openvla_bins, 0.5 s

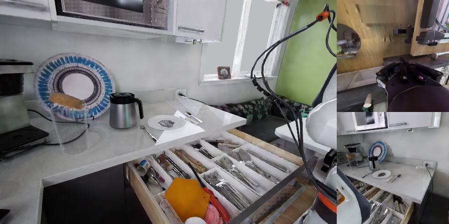R 690 252 715, -27 92 28, -84 -8 -53, 0. Camera 382, 4 -94 -32

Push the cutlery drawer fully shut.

128 128 128 129 129 128 0
